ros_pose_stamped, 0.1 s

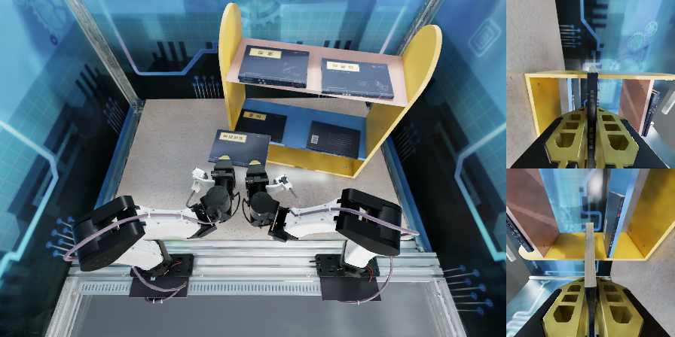R 272 0 210, 100 9 0, 0 -1 -100, 8. L 293 91 209, 100 -1 0, 0 1 100, 8. Camera -113 1 849, 50 0 -86, 0 -100 -1
right_pose: {position: {x: 0.2723, y: 0.0005, z: 0.2096}, orientation: {x: -0.524, y: 0.474, z: -0.480, w: 0.520}}
right_gripper: {position: 0.0078}
left_pose: {position: {x: 0.2926, y: 0.0905, z: 0.2089}, orientation: {x: 0.501, y: 0.497, z: 0.496, w: 0.506}}
left_gripper: {position: 0.0079}

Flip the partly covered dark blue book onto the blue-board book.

right_pose: {position: {x: 0.2725, y: 0.0008, z: 0.2092}, orientation: {x: -0.524, y: 0.475, z: -0.480, w: 0.520}}
right_gripper: {position: 0.0000}
left_pose: {position: {x: 0.2899, y: 0.0885, z: 0.2066}, orientation: {x: 0.510, y: 0.492, z: 0.494, w: 0.504}}
left_gripper: {position: 0.0000}
